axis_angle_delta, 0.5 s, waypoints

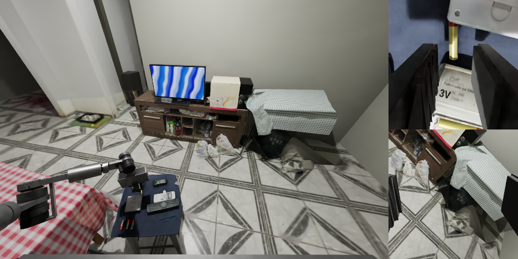R 350 -514 763, 88 1 -47, 31 -77 57, 72. L 531 346 63, 7 5 -100, -35 94 2, 23. Base. Camera 80 1 822, 81 1 -58, 0 -100 -1

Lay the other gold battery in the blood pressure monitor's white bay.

left position: 0.3 0.1 -5.8; rotation: -0.94 0.25 0.24 0.2; gripper: 2.3
base: 0.0 0.0 0.0
